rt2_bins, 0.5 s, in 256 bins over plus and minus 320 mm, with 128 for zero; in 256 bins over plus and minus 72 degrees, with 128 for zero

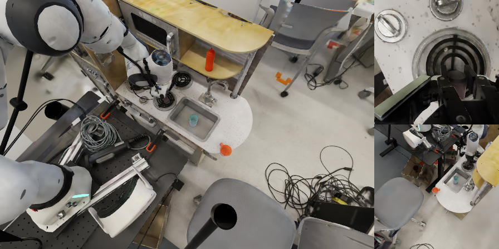R 559 54 59, 6 19 -98, 95 -32 0, 27. Camera 224 -361 888, 30 23 -92, 60 -80 0

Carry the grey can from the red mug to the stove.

0 128 128 124 128 128 128 254
